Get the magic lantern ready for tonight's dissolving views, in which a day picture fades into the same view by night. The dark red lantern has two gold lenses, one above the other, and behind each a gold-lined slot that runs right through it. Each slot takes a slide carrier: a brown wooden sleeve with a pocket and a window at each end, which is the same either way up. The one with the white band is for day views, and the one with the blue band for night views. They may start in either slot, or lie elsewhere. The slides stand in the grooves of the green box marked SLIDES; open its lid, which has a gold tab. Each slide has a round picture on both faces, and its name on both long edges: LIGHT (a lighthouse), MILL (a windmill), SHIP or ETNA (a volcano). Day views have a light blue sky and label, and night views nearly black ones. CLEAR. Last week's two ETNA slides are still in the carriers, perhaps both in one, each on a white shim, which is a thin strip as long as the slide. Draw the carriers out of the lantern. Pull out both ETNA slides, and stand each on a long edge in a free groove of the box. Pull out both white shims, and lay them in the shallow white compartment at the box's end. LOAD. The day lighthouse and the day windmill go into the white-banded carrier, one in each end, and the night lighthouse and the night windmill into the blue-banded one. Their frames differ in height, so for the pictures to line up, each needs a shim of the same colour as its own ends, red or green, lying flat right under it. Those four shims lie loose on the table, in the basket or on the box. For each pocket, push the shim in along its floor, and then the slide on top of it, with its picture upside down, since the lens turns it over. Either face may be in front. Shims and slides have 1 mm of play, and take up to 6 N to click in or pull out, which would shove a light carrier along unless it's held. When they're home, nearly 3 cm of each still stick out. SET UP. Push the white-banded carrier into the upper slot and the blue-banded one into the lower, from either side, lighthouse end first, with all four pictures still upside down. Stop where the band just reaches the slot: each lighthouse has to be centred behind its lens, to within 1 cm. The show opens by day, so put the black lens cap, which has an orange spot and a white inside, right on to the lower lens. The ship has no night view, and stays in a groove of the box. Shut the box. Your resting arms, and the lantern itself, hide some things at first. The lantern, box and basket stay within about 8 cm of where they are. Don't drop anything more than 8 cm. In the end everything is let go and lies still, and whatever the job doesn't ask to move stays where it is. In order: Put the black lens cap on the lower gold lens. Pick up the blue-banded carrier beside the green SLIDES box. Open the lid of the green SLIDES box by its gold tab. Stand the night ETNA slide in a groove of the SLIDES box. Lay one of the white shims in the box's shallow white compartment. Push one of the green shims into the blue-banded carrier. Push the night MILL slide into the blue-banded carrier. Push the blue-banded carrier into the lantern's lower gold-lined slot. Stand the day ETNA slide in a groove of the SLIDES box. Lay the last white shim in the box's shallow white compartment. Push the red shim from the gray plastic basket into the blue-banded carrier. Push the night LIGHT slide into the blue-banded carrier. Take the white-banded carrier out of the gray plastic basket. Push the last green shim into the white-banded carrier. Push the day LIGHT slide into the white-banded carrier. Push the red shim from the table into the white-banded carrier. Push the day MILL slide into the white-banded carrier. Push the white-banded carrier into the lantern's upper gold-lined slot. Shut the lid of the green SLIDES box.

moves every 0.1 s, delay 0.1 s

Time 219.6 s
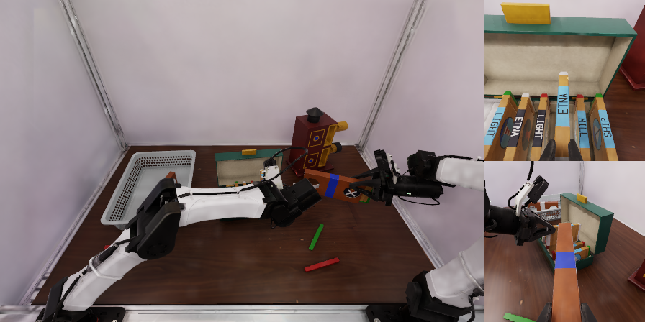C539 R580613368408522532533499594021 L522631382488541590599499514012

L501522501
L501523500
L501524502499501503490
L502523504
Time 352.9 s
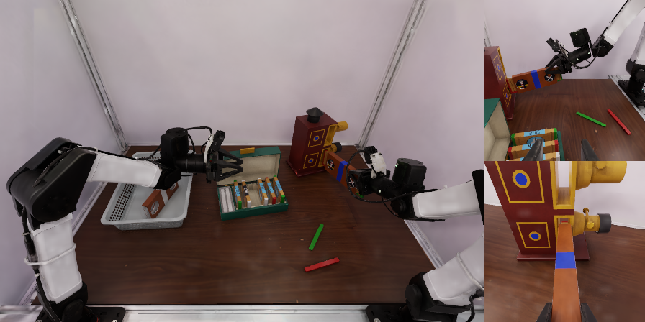C539 R598629397471533590595499531021 L503604376600506502501501400031

R499503508
R499503507
R499504507
R498505506
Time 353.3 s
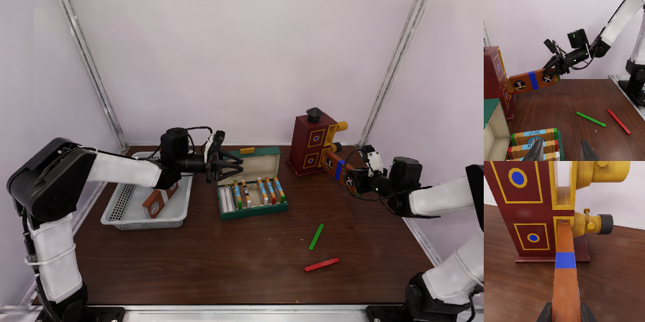C539 R597630399471534590595499531021 L503604376600506502501501400031

R498506506
R498504507499500500490
R498502508
R499502506
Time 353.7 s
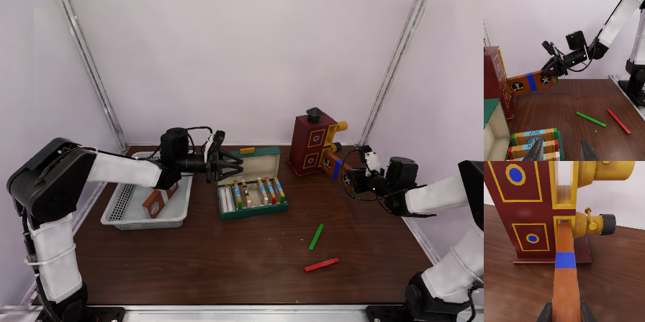C539 R596630402471533590595498531021 L503604376600506502501501400031

R499502503
R500500502
R499498503
R499497502499501500490
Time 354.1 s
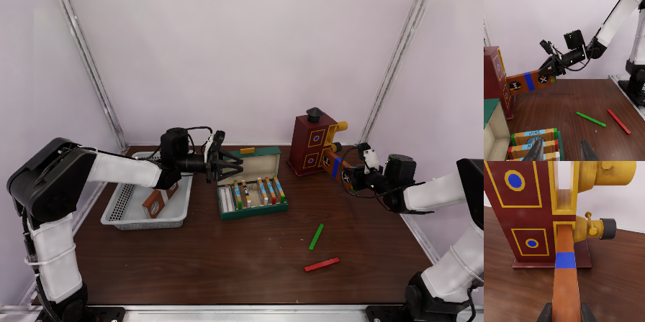C539 R596630403471533590595499532021 L503604376600506502501501400031

R499495503501501501490
R499494504503500501490
R500491506504500501490
R499489508506500500490
